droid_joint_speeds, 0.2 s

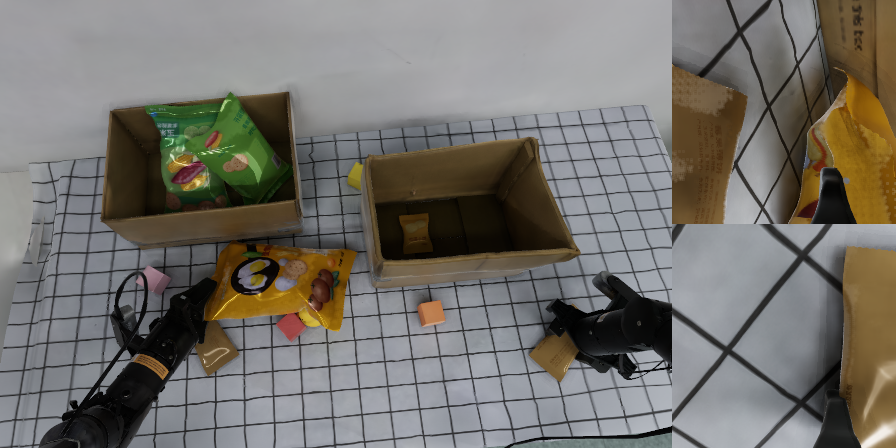R joints -13 94 -36 1 35 32, 222 -359 13, 0 0 -100, -76 -65 -1, 50. L joints 10 97 -15 40 -53 -98, 325 237 75, 79 -38 -47, 41 -23 88, 43. Camera 176 45 759, 35 -3 -93, -6 -100 1

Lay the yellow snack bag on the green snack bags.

[0.00, 0.00, 0.00, 0.00, 0.00, 0.00, 0.58, 0.02, 0.00, 0.00, 0.01, 0.00, 0.00, 0.58]
